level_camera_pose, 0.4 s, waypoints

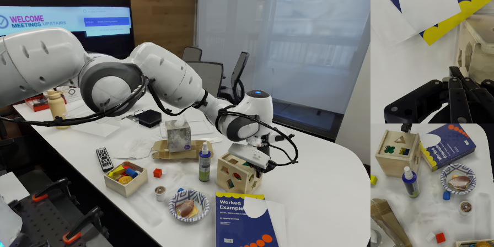R 276 550 662, 17 98 8, -70 6 72, 0. Camera 669, -1 44 90, 100 1 0
R569637415517598508430506572000

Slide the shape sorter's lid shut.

R568636416516598507432506573000
